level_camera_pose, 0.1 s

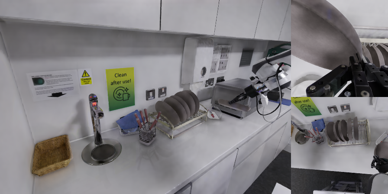R 580 347 889, -55 71 44, -68 -8 -73, 7. Camera 555, 0 33 94, 100 0 0
R645587472445571544432492427007

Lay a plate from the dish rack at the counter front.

R656605466459573555437521425000
